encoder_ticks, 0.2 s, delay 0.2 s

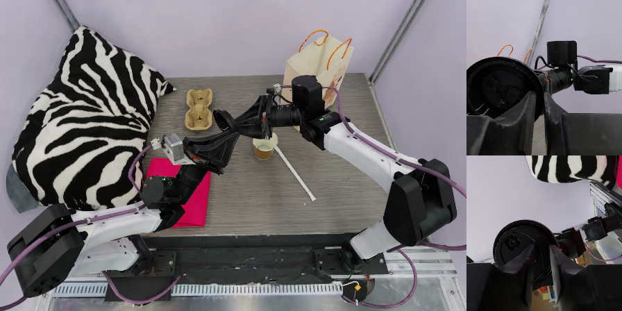R joints 26 90 67 2 -54 89, 294 19 304, 13 97 -21, -31 -16 -94, 18. L joints -51 70 22 81 -7 -17, 238 32 347, 62 -57 54, -78 -55 32, 10. Camera -110 15 856, 50 2 -87, -1 -100 -3
2346,3073,2814,2073,1438,3063,18,1470,2842,2303,2966,1970,1854,10

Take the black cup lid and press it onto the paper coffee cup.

2346,3073,2813,2085,1442,3070,7,1470,2848,2302,2927,1968,1850,3
